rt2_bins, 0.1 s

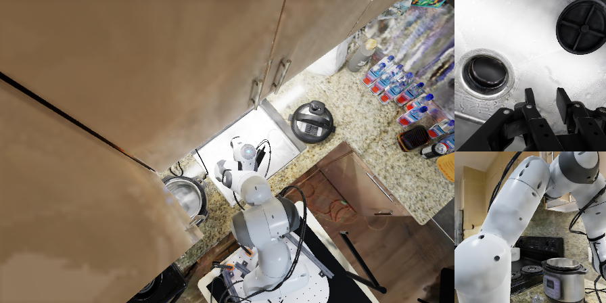R 501 -251 135, 15 -3 -99, -35 93 -8, 26. Camera 300 -9 1690, 17 -14 -98, -64 -77 0

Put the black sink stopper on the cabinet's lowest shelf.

0 122 129 120 130 130 141 166
